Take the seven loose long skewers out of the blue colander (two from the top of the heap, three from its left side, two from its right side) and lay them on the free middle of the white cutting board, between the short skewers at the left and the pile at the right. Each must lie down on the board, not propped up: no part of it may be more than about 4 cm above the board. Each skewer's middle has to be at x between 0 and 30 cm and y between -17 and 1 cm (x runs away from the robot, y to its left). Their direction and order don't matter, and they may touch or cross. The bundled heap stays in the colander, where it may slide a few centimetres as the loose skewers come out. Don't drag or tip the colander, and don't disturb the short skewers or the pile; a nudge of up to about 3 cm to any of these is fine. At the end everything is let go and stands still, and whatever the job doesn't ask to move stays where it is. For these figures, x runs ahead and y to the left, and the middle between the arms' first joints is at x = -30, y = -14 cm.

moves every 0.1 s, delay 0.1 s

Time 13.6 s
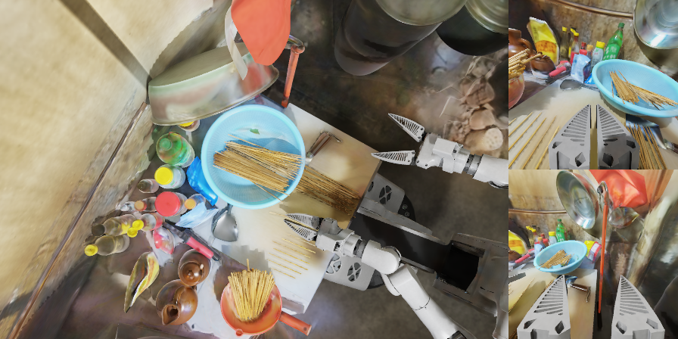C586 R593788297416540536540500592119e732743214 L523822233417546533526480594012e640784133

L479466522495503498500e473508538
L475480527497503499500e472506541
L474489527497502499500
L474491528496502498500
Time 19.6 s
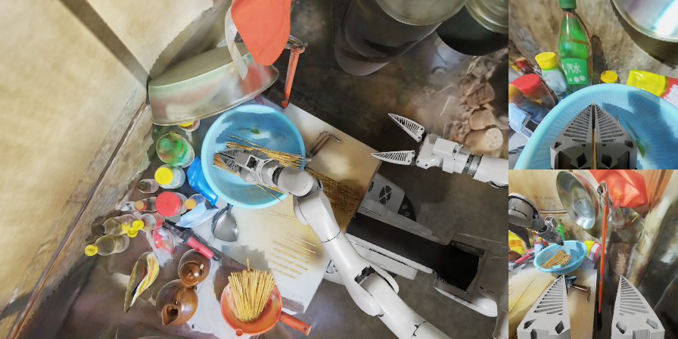C586 R593788297416540536540500592119e732743214 L469809284430564530540500592003e567750182

L500501498
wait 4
L507501491501499500497
L514501482502498500497
L521505475503498500497
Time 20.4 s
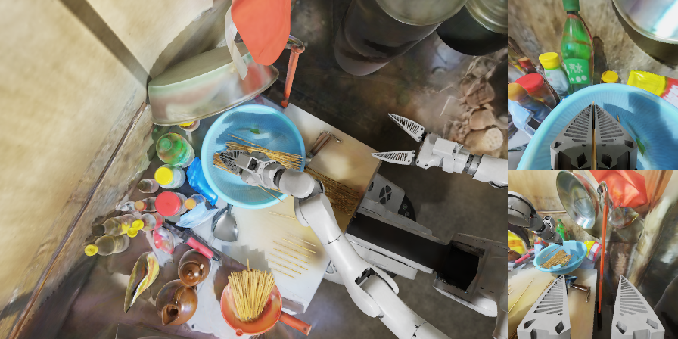C586 R593788297416540536540500592119e732743214 L471808281429564530539499592003e569753179

L524506472504498500497
L525507470505497500497
L517506480503498500497e527527488
L518506480502499499497e530525491
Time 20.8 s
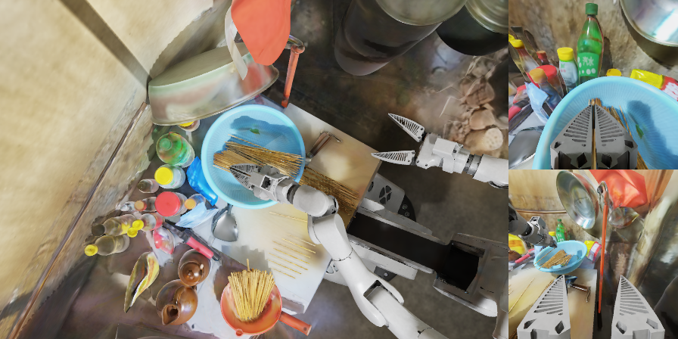C586 R593788297416540536540500592119e732743214 L478808272428562531536494593003e576765170

L525504480504499499497
L527505475505498500497
L518505479503498500497
L517505479503498500497e532517490
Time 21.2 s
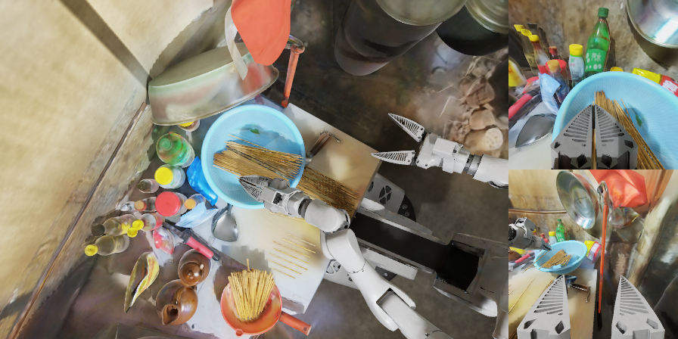C586 R593788297416540536540500592119e732743214 L486809263427560533534490594003e588775164

L520502475504497500497e539519489
L529506475505498499497
L520504483503499500497
L517504479502498500497
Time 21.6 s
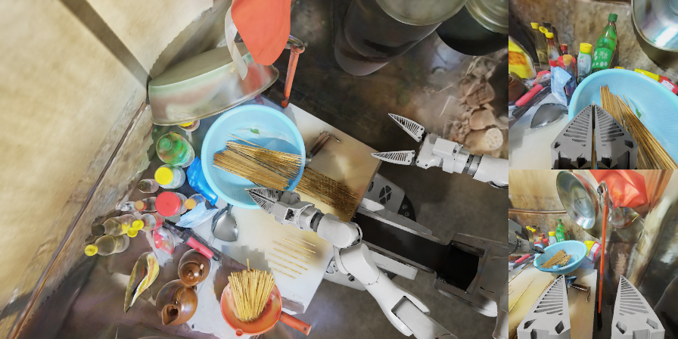C586 R593788297416540536540500592119e732743214 L494810253426558534530485594003e603782157

L520501475504497501497e538510485
L523503471505497501497e545510482
L519505482504498499497
L517509481503498499497
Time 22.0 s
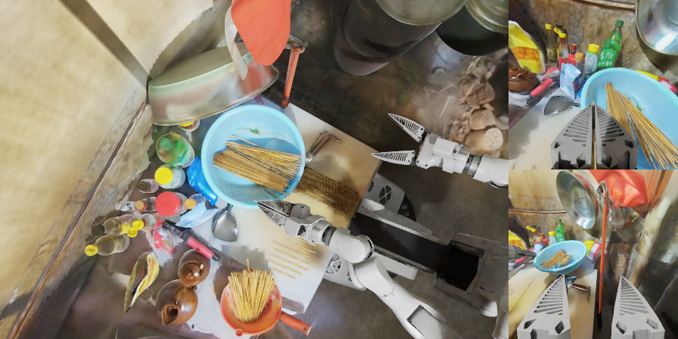C586 R593788297416540536540500592119e732743214 L502810244424555534528480594003e615786150

L518512477504497501497
L522517473505497501497
L515512483503498500497
L507521490
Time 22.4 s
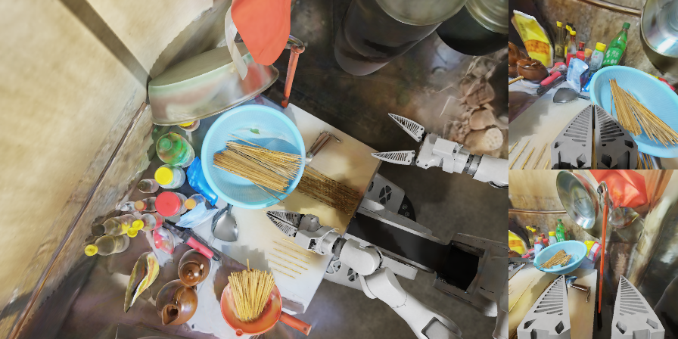C586 R593788297416540536540500592119e732743214 L509815236423553535525475594003e626787141

L502529495
L504536495
L504525498
L502521499
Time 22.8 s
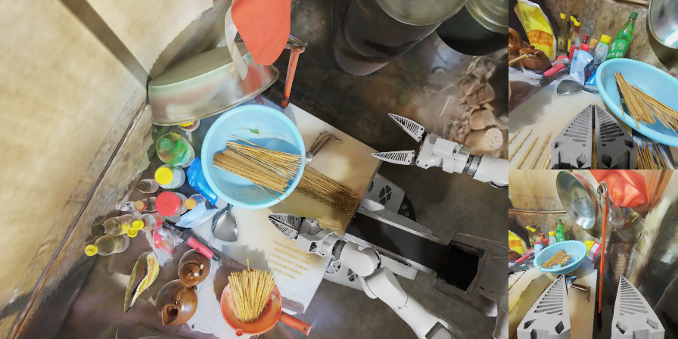C586 R593788297416540536540500592119e732743214 L510825233423553534524474594003e630786137

L501519501
L501518501e504500502
L501514501e504500503
L500510501
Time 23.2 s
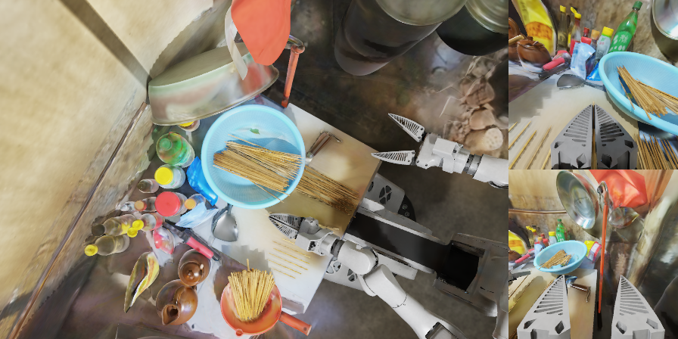C586 R593788297416540536540500592119e732743214 L511833233423553534524474594003e630786136

L499508500
L499506500
L499505500
L499505501
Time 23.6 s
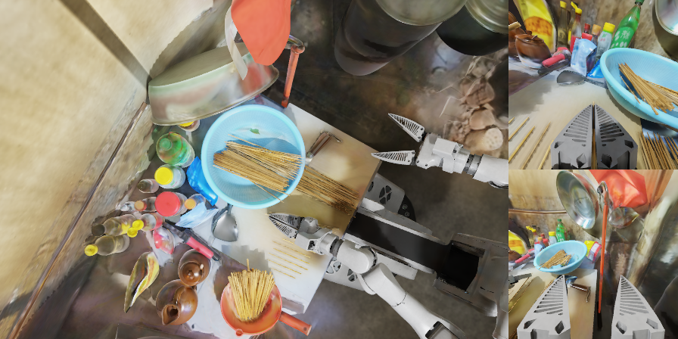C586 R593788297416540536540500592119e732743214 L511836233423553534524474594003e631786136

L499505501
L499504501
L499503501
L499501501500500501514
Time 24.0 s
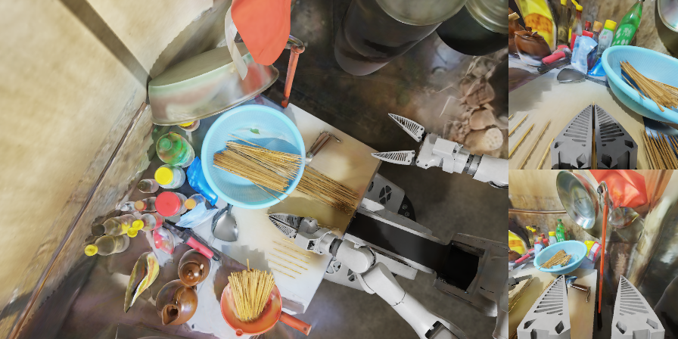C586 R593788297416540536540500592119e732743214 L511838233423554534523474594003e631786136

L499499501500500501509
L500499502500501500507
L500499502
L500499502
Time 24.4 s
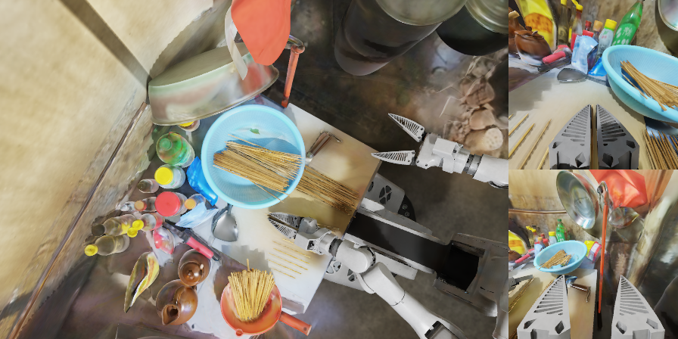C586 R593788297416540536540500592119e732743214 L511839233423553534523474594011e631786136

hold
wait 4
L502486501499501500500
L504472501499502500500
L520464505498503499500
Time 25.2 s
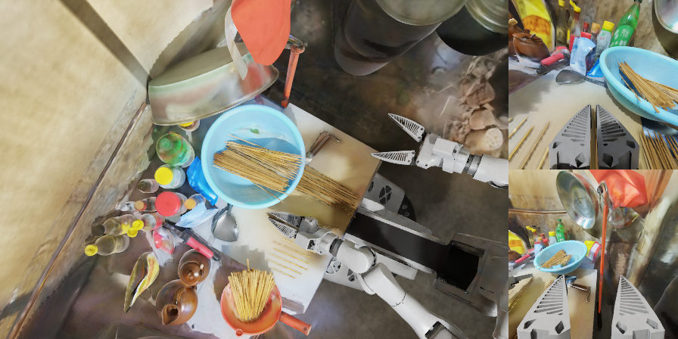C586 R593788297416540536540500592119e732743214 L511835234423553535525475593011e631786136

L536464507497504499500
L545464514498505498500
L543465514498504498500
L540465519498504498500
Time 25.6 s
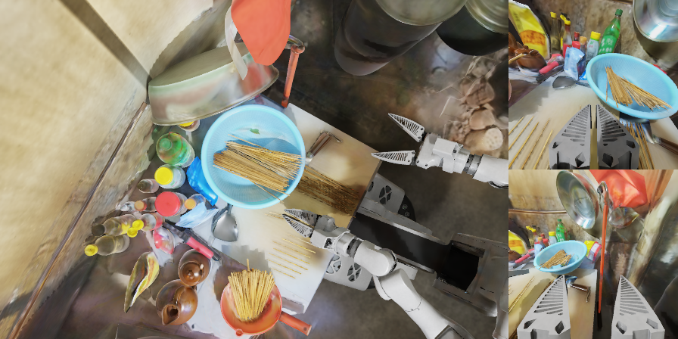C586 R593788297416540536540500592119e732743214 L524820237426556538530478593011e635786137

L537466522497504498500
L517482515498502499500e510500524
L498496507e506500515
L495504505
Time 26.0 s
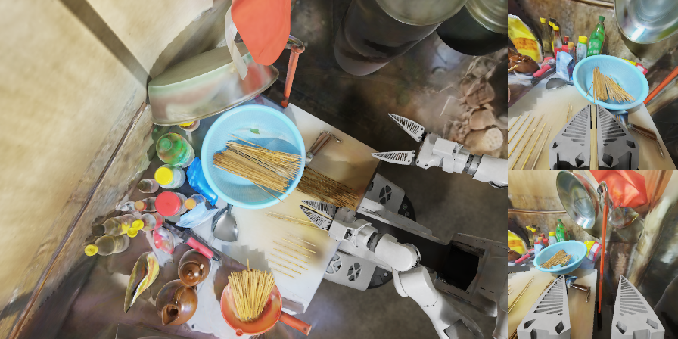C586 R593788297416540536540500592119e732743214 L535809245429558539534480592011e639786144

L495505503
L495503502
L495502501
L494502501
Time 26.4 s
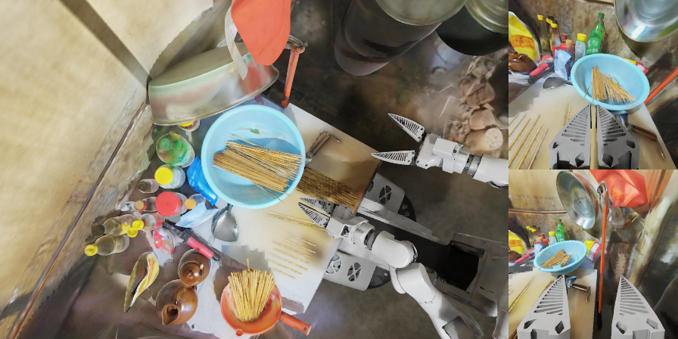C586 R593788297416540536540500592119e732743214 L534811246429558539534480592011e638786146

L494503501
L496502501
L497501500
L498500499
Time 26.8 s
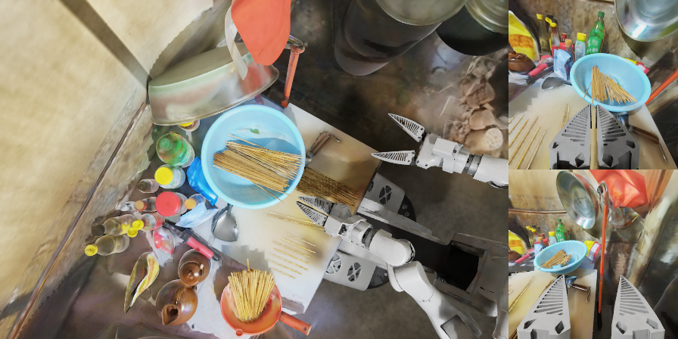C586 R593788297416540536540500592119e732743214 L533812247429558539534480592011e637786147

L498500499
L498500499
L498500499
L499500499
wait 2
L492506503
L484512506
L484511508
L488508508
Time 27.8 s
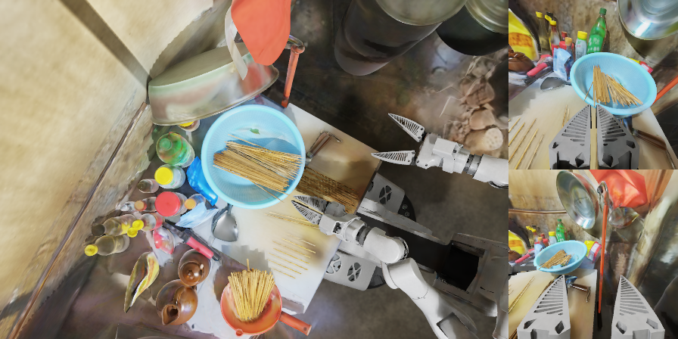C586 R593788297416540536540500592119e732743214 L528815248429558539534480592011e635786148

L491506507
L493505505
L496503503
L498501502
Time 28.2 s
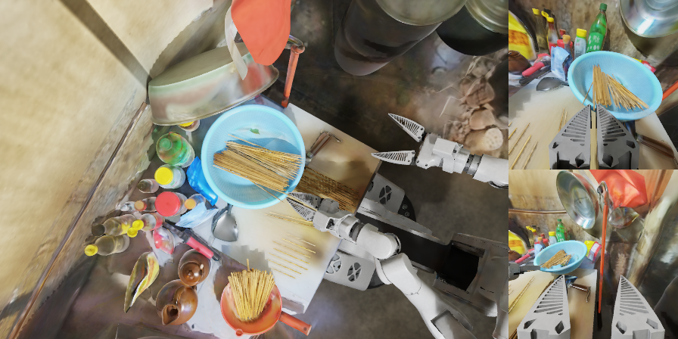C586 R593788297416540536540500592119e732743214 L525818250429558539534480592011e632787149

L499500501500501500488
L499500501500501500488
hold
L502501501
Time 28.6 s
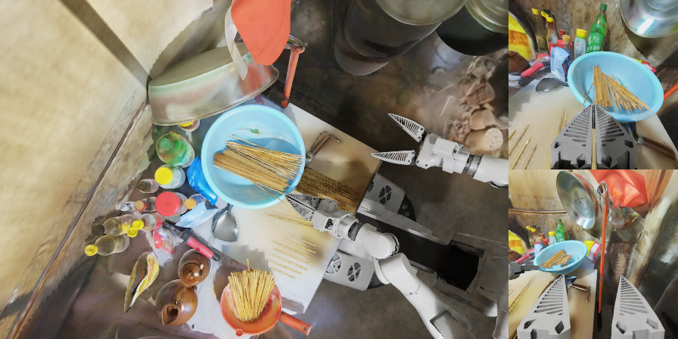C586 R593788297416540536540500592119e732743214 L524818251429558539534480592002e631787150

L502501501
L503491497
L505482493
L504478490
L504478489
L503487493
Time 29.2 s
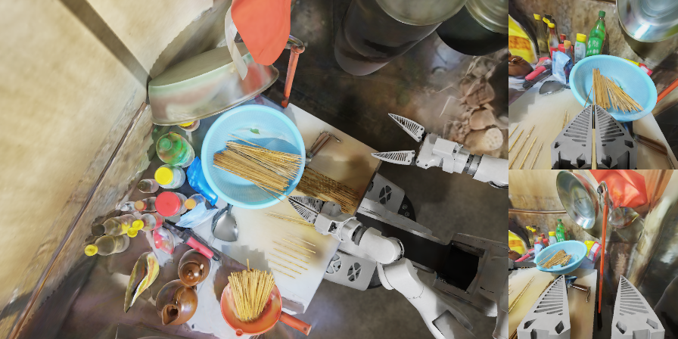C586 R593788297416540536540500592119e732743214 L526812249429558540535480592002e632787150

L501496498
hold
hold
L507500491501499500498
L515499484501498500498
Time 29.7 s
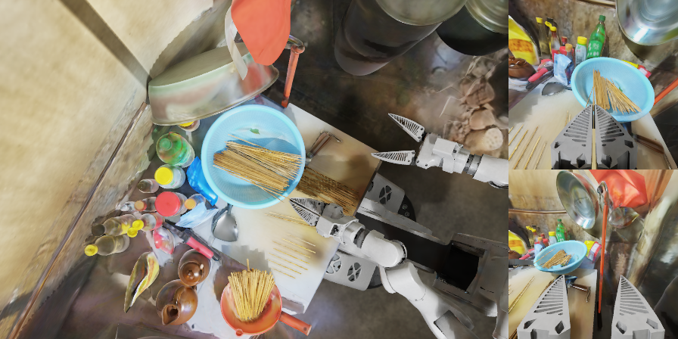C586 R593788297416540536540500592119e732743214 L526809247429558540535480592002e633787150

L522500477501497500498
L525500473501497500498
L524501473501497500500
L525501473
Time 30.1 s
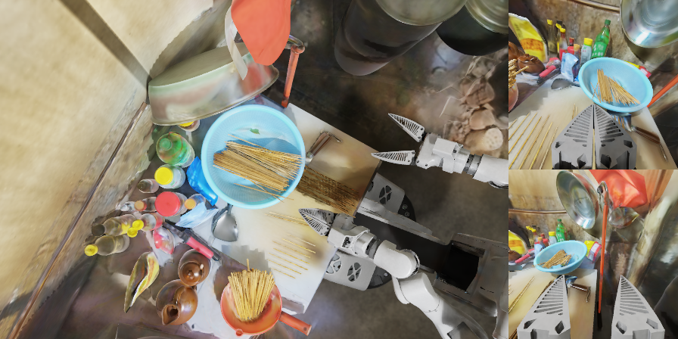C586 R593788297416540536540500592119e732743214 L535808238427557538531478592000e643785142

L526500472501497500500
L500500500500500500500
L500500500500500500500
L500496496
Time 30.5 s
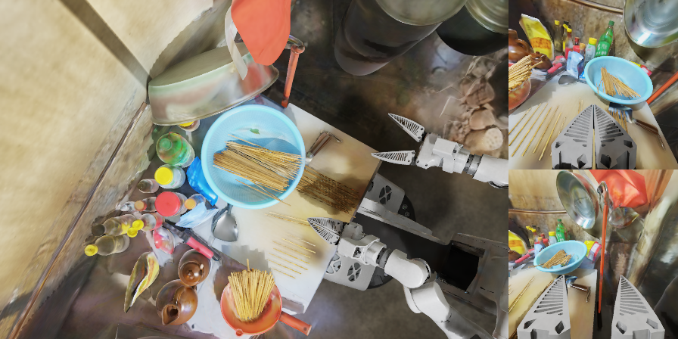C586 R593788297416540536540500592119e732743214 L540808232427557537529477593000e650782134

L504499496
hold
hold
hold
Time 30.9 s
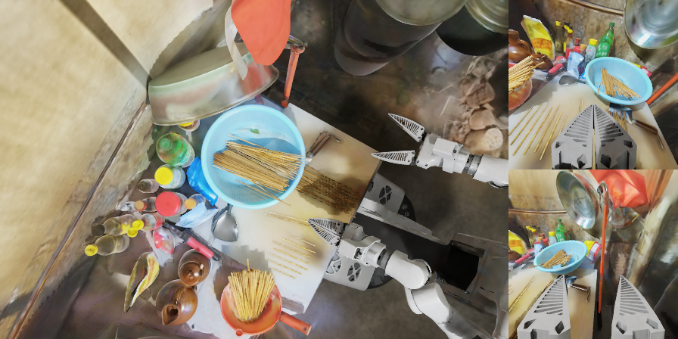C586 R593788297416540536540500592119e732743214 L541808231427557537529477593000e650782134

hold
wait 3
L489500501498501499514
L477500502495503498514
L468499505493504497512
